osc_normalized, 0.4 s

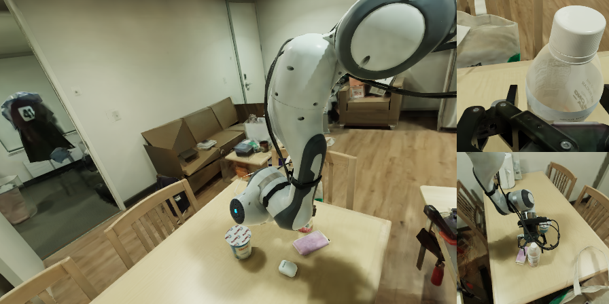R 483 -190 119, -32 -80 -51, -93 37 0, 88. Camera 329 437 659, 52 -76 -40, -85 -47 -22

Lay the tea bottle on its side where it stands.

[-0.004, 0.000, 0.005, 0.000, 0.000, 0.000, -0.01]
